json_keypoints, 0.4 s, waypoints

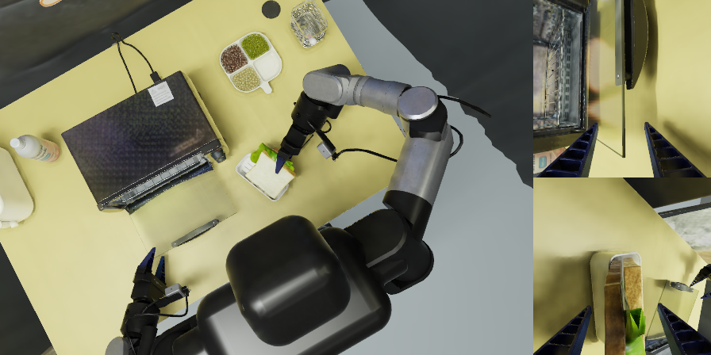R 259 -154 102, -45 57 -69, -25 65 71, 71. L 217 283 58, 65 -54 -53, -62 1 -78, 52. Camera 171 -48 1347, 7 -4 -100, -50 -87 0
{"right": {"points": [312.6, -223.2, 183.9, 270.3, -184.1, 69.3, 247.4, -124.7, 134.0]}, "left": {"points": [138.1, 347.7, 121.2, 194.4, 283.1, 29.9, 238.7, 282.1, 85.9]}}

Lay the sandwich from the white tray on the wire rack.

{"right": {"points": [309.6, -218.7, 179.7, 266.3, -177.2, 67.7, 245.2, -122.5, 127.2]}, "left": {"points": [137.9, 347.5, 121.1, 194.9, 283.3, 30.3, 238.0, 282.1, 84.9]}}
